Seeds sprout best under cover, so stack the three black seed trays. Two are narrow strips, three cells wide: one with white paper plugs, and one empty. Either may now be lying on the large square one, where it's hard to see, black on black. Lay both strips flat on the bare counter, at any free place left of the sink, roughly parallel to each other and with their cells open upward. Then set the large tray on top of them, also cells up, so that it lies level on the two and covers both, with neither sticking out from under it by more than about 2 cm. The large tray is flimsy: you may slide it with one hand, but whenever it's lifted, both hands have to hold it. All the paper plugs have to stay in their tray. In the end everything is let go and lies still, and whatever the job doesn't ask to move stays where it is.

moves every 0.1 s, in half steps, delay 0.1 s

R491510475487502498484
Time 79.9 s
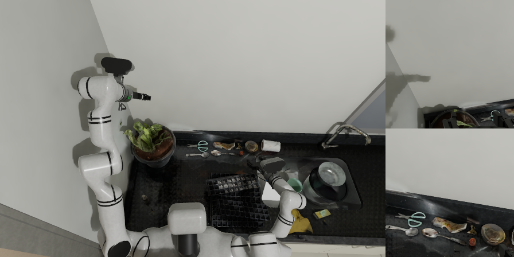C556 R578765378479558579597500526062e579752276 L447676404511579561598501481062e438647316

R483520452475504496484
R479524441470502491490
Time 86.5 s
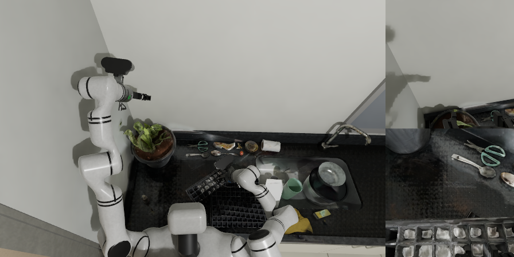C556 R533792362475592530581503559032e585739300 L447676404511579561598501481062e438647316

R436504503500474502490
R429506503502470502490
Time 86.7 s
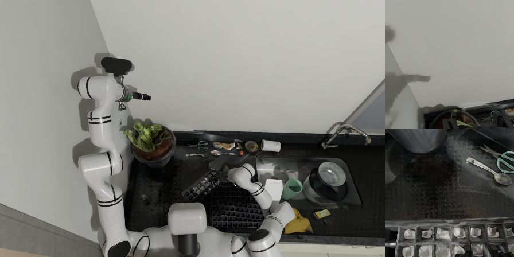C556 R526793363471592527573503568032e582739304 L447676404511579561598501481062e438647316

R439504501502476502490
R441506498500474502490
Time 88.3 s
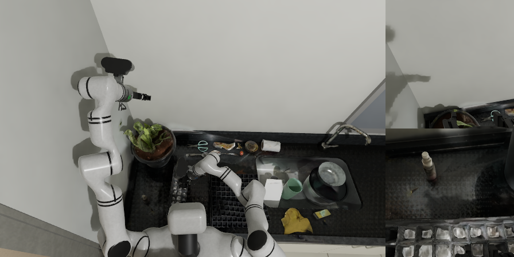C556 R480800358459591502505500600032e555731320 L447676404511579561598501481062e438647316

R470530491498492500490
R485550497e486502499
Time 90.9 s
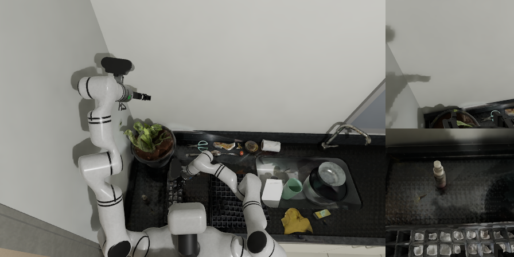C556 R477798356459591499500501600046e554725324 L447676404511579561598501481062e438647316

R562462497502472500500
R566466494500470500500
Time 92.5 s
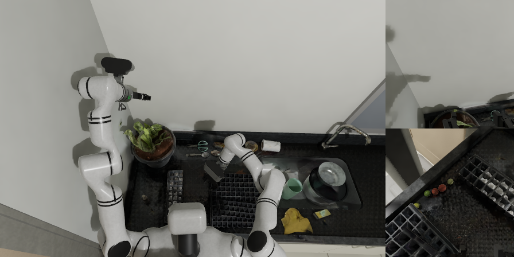C556 R521785349471592473431499572046e572713326 L447676404511579561598501481062e438647316

R557488490502470500500
R548490493500482498500
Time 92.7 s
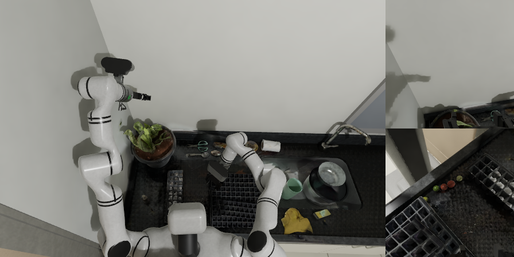C556 R526784348474592471422498563046e573712326 L447676404511579561598501481062e438647316

R548492495500482498500
R559488491502470500500
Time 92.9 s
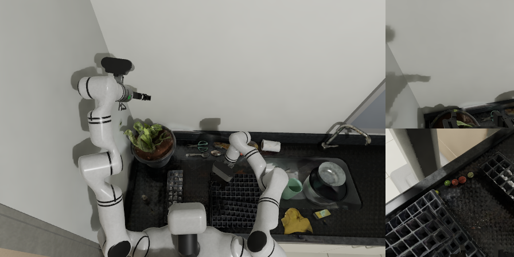C556 R530784347476592470420499560046e574711326 L447676404511579561598501481062e438647316

R548490493500480500500
R550492493500480498500
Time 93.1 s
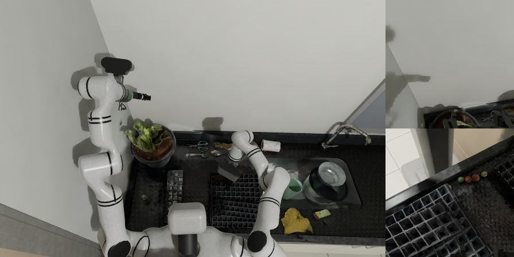C556 R536782346479592468414498550046e576709326 L447676404511579561598501481062e438647316

R561490491502472498500
R548490495502482498500
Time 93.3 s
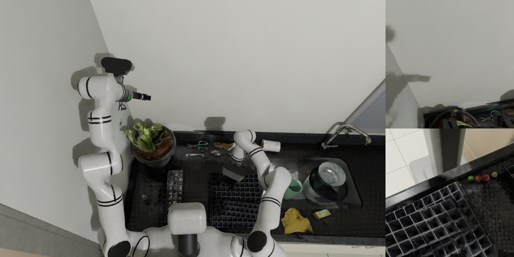C556 R542782345483593466408498540046e577708326 L447676404511579561598501481062e438647316

R548492493500482500500
R553492490500476500500
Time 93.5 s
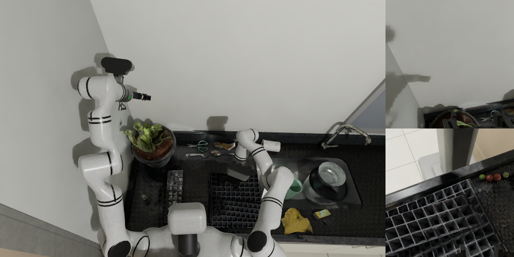C556 R546781344485593465406498533046e578707326 L447676404511579561598501481062e438647316

R555490492500480498500
R528494497500490500500
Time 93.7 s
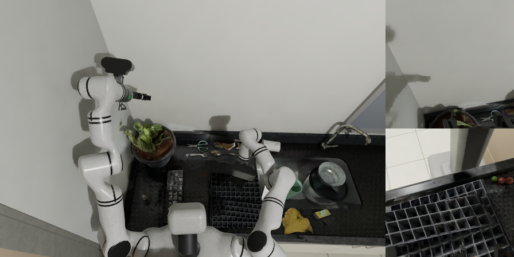C556 R552780343489593464403498525046e580706325 L447676404511579561598501481062e438647316

R522496498502492500500
R526496495502488500500
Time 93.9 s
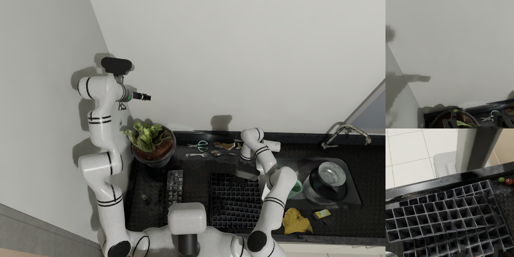C556 R554779343490593464403498523046e581705325 L447676404511579561598501481062e438647316

R530496495500490498500
R524496496500492498500
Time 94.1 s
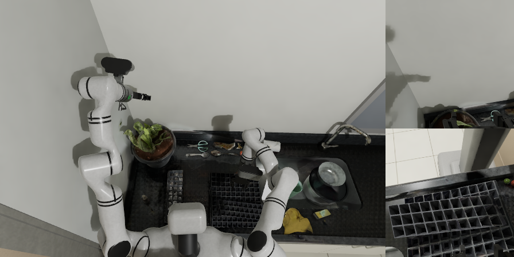C556 R557779343492593464402499519046e582705324 L447676404511579561598501481062e438647316

R518496497500494500500
R516498497500494500500e510484498
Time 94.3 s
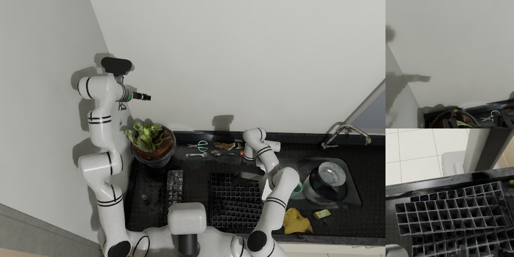C556 R559779342493593464401499516046e582704324 L447676404511579561598501481062e438647316

R514498498500494500500e508482499
R511494504502494500500
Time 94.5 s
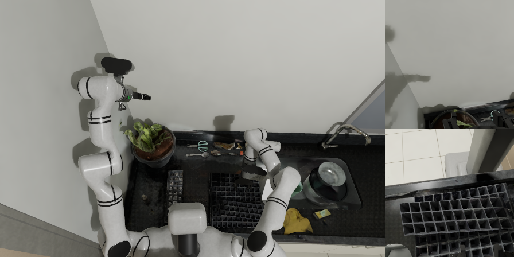C556 R560779342494593463401499514046e583703324 L447676404511579561598501481062e438647316

R513496502502494500500
R508498501
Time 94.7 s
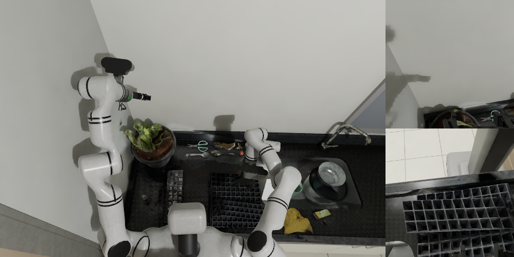C556 R561778342495593464401499512046e584702324 L447676404511579561598501481062e438647316

R504500499
hold
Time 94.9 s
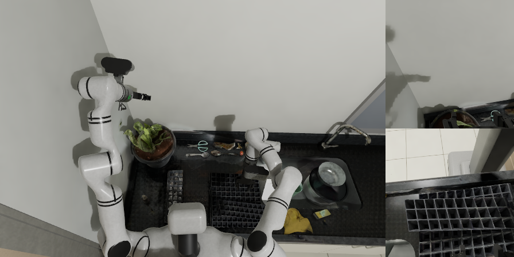C556 R562778342495593464401499512046e584702324 L447676404511579561598501481062e438647316

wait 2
R501512486
R503524469
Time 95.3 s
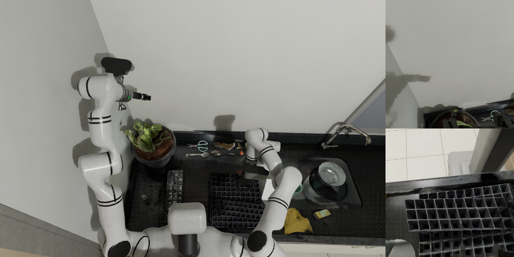C556 R562779341495593464401499511046e585703323 L447676404511579561598501481062e438647316

R502538455
R501544447
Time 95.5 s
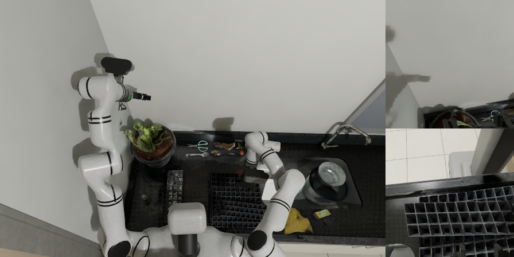C556 R562782338495593464401500511046e588705321 L447676404511579561598501481062e438647316

R500538455
R502538455
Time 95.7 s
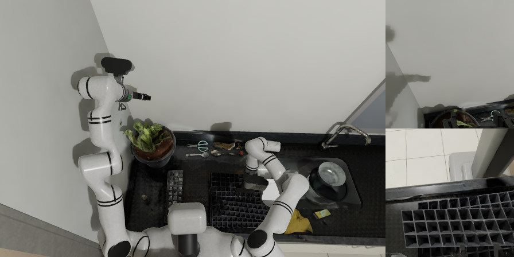C556 R562787331495593464401499511046e592708317 L447676404511579561598501481062e438647316

R501544451
R503534459
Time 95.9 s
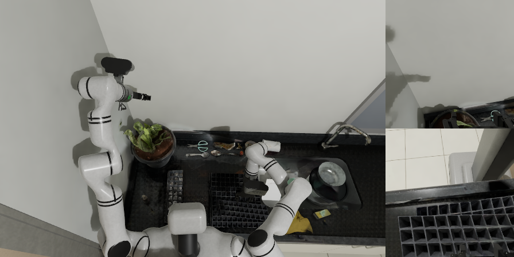C556 R562791327495593464401499511046e595711314 L447676404511579561598501481062e438647316

R501530473
R498534480
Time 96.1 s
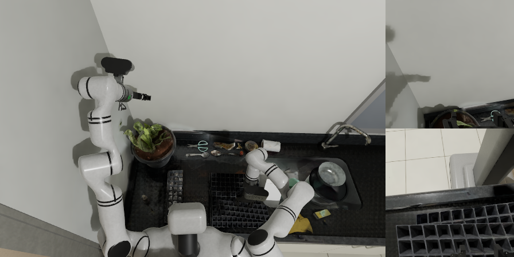C556 R563794324495593464401499511046e596713311 L447676404511579561598501481062e438647316

R498538486
R497538494
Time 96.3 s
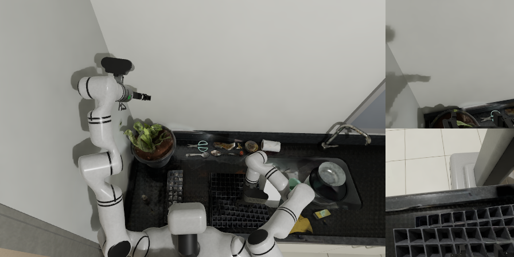C556 R563798322495593464401499511046e597715310 L447676404511579561598501481062e438647316

R497524509
R499512518
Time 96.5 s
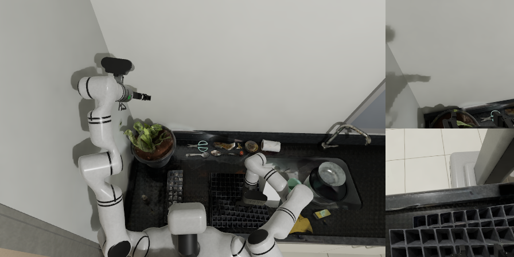C556 R563801323495593464401499512046e596716311 L447676404511579561598501481062e438647316

R498510513
R498512500
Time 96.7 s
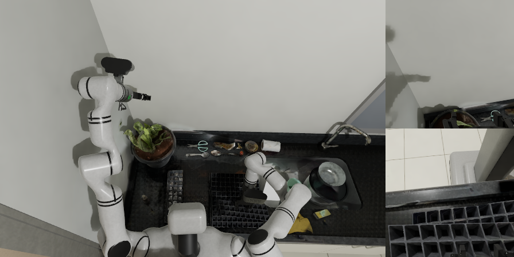C556 R563801324495593464401499512046e595716311 L447676404511579561598501481062e438647316

R497508496500500500467
R498502498500500500467
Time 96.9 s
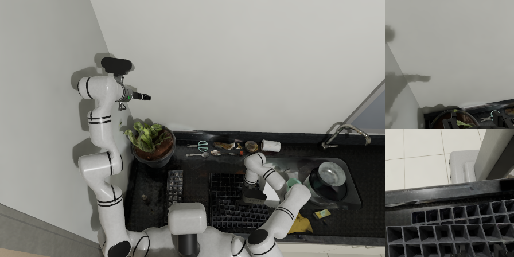C556 R563802324495593464401499512035e595717311 L447676404511579561598501481062e438647316

R498500500500500500478
R498500500500500500483
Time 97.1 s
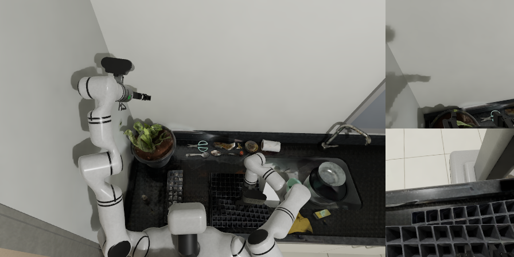C556 R563802324495593464401499512031e595717311 L447676404511579561598501481062e438647316

R498500500500500500483
R498500500500500500483
R498470500
R498440500
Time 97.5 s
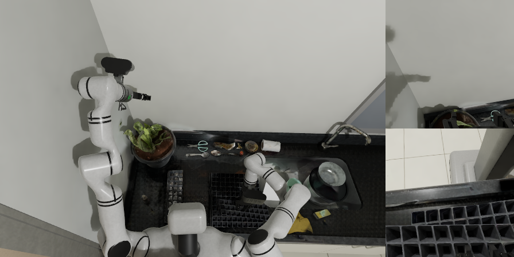C556 R563800323495593463401499512031e595716311 L447676404511579561598501481062e438647316

R503456504
R504486501
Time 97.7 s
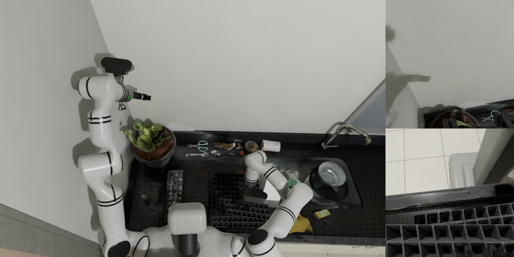C556 R563795324495593464401499512030e596714312 L447676404511579561598501481062e438647316

hold
hold
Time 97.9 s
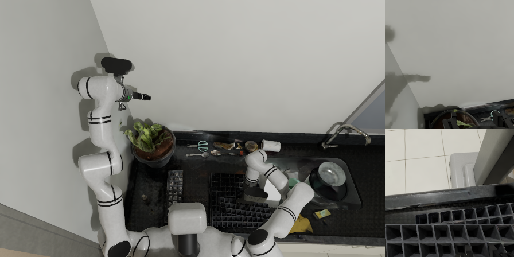C556 R563795324495593464401499511030e596713312 L447676404511579561598501481062e438647316

hold
R477500506500516500490
R453502510500530500490
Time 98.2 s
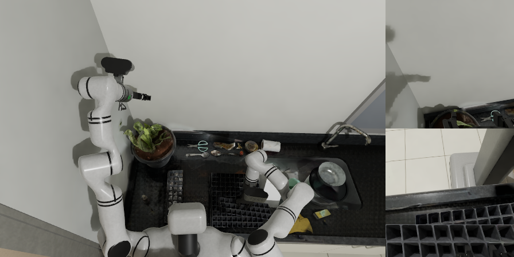C556 R562795324494593464401500517030e596714312 L447676404511579561598501481062e438647316

R436504516501534504490
R432502516501534504490
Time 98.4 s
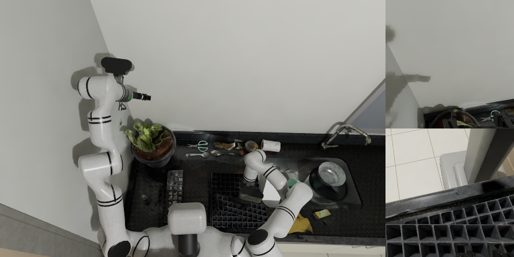C556 R555795326489593465405500530030e595715312 L447676404511579561598501481062e438647316

R432502518500536502490
R434502520500536502490
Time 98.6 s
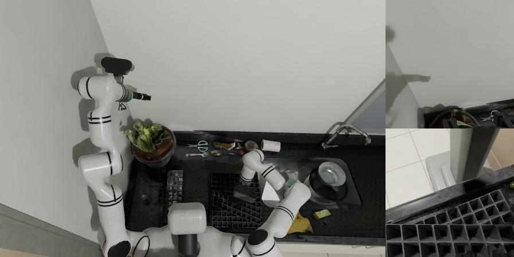C556 R549796327484593467410500543030e593716313 L447676404511579561598501481062e438647316

R438502519500534502490
R440502519500534502490
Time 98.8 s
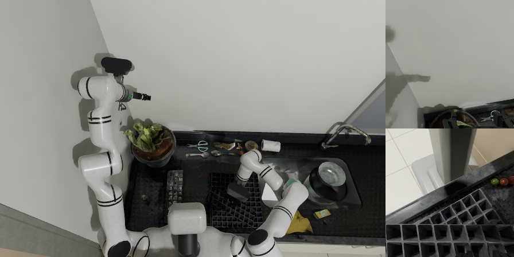C556 R544796329481593469415500552030e592717313 L447676404511579561598501481062e438647316

R443502522501534504490 L510516476489498496500
R447502524501536504490 L518532452480494491500
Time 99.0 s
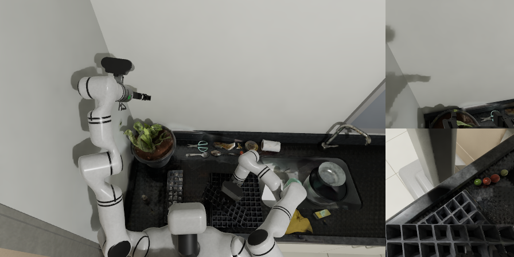C556 R537796332475593472425499566030e591719313 L447677402511580559598499482062e439647315

R453502521500536502490 L532532443476498488500
R457502520500532502490 L543526446478502490500
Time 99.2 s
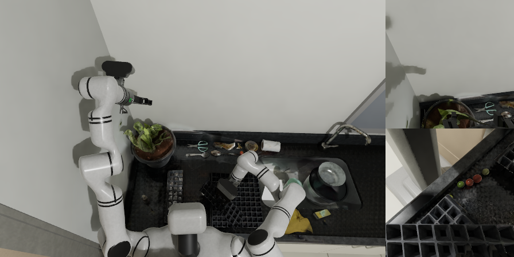C556 R532796334471593476435499576030e590720313 L450680396514584552599493484062e439646315

R472502513500520502490e491518496 L532516464487502494500
R472502515502522502490e491520496 L542510472491508496500
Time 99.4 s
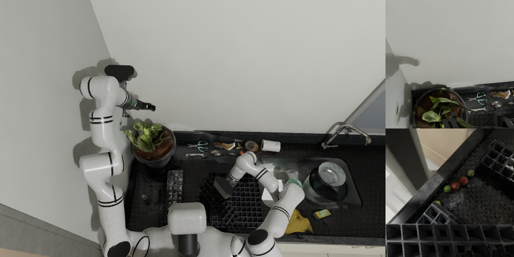C556 R529796336469593479442499581030e590722313 L453682392516587547598490484062e440646315

R465502519500532500490 L557508469491512494500
R460500525500534502490 L572508471495516493500
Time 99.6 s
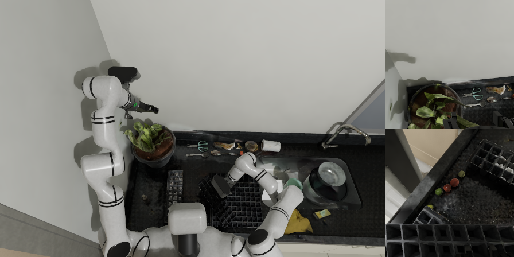C556 R526797338467593483452499588030e589723312 L459683389520588543597487481062e441646314

R462502527500534502490 L573506477499520494500
R475502517500520502490 L550502485502514498500
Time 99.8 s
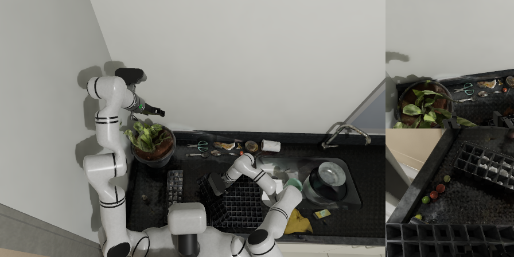C556 R522797341465593487464499593030e588724312 L466684387525588541595485474062e444644312

R471500521502520502490 L550500485504514499500
R463500533500532500490 L563502487508522501500
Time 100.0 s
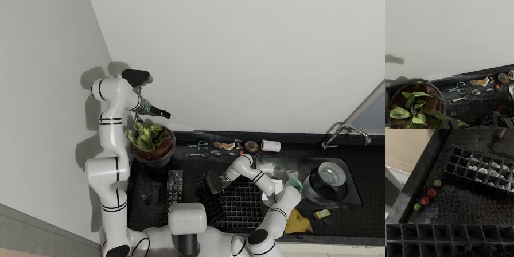C556 R520797342464593490472500596030e587725313 L470684386527587541594485469062e448641308

R472500523502518502490 L547502490504514499500
R470500524502518502490 L547504488506514499500
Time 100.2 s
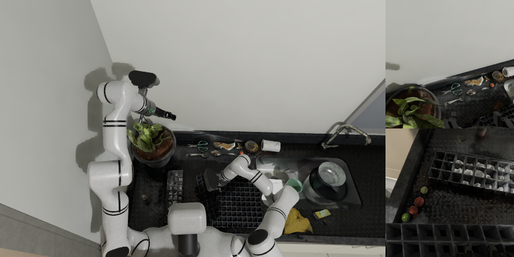C556 R517797345463593493479499598030e586726313 L476684384530586541592486463062e450640305

R461502533500532502490 L558508483508522501500
R459514532500528502490 L573508475511528502500
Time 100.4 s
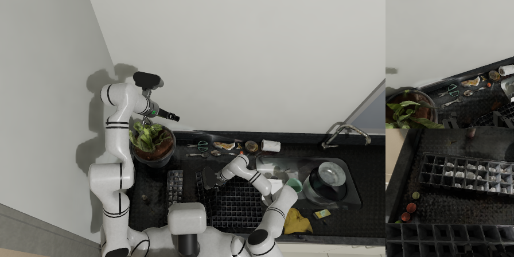C556 R515797348462593496489499599030e585727313 L479685384532585541590487458062e451639303

R467528522500520502490 L570512473513528504500
R482546511500510500490 L566516470511528504500
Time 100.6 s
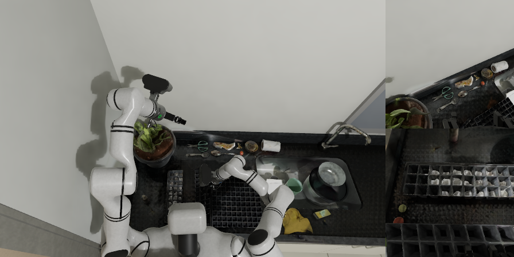C556 R511799351462592500498499600030e582728314 L486686382535584542585490449062e454637298

R491558504 L561518467511526504500
R498556498 L550518471511522504500
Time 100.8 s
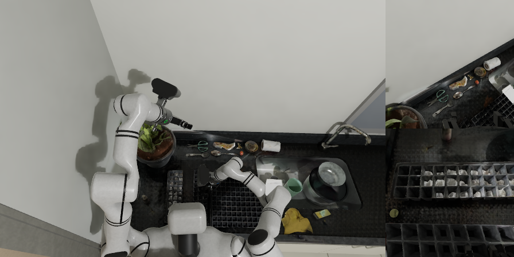C556 R510806352462592501501499600030e580731313 L494688378538582542578495438062e456635293

R495546497e487528482 L544518472509520503500
R496530499e490522488 L531514478507516503500
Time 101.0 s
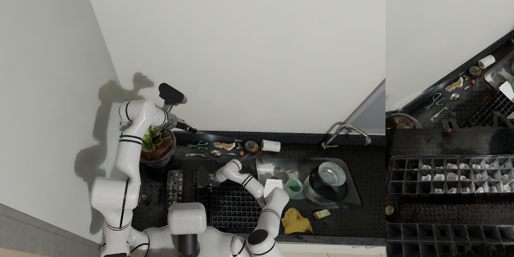C556 R510811352462593501501499600030e579733312 L498690375540581542574498432062e457635290

R496518499 L523512482504512501500
R496506501500502502514 L512506490502506502500
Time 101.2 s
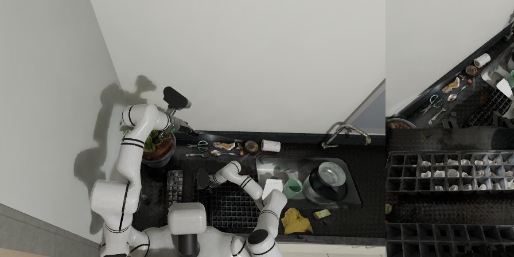C556 R510812352462592501501499600030e578735311 L500692374542581541570500429062e458634288

R500502500500502500514 L505502495
R500502500500500500511
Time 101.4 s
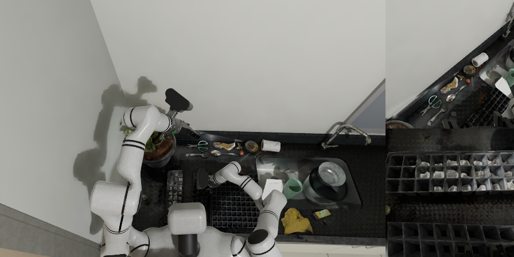C556 R510813352462592502502499600041e578735311 L501692373542581541570500429062e458634287

hold
hold
